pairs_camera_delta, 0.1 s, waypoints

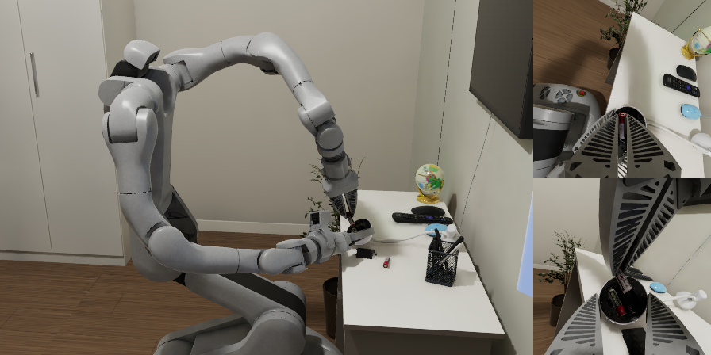R 275 168 1803, 63 -10 77, 75 -18 -64, 86. L 245 107 1795, 26 70 67, 94 -35 -1, 12. Base. Camera 817, 0 -94 -34

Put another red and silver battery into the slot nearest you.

R: position x=+0 y=+0 z=+0 rotation rx=-0.2 ry=+0.2 rz=+0.3 grip=-8 | L: position x=+13 y=+13 z=+8 rotation rx=+0.0 ry=-0.2 rz=+0.1 grip=-12 | base forward=+0 left=+0 turn_left=+0.0
